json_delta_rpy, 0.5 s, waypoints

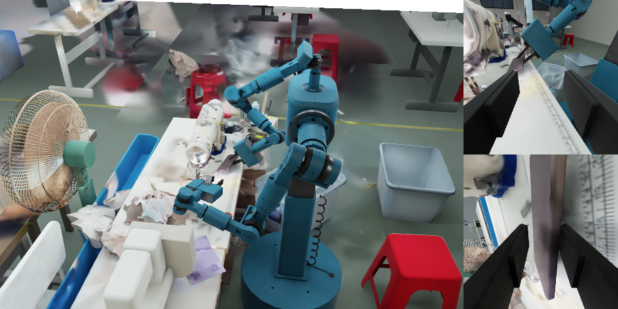R 357 -224 45, 71 -24 -66, -64 18 -75, 28. L 389 99 151, -35 -92 -20, -94 35 1, 40. Camera 119 1552 1308, 11 -82 -56, -99 -14 0

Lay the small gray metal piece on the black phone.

{"right": {"position": {"x": -24.5, "y": 7.1, "z": -12.5}, "grip": 0.50}, "left": {"position": {"x": -0.6, "y": 0.8, "z": 0.0}, "rotation": {"roll": 0.3, "pitch": -0.3, "yaw": -0.1}}}
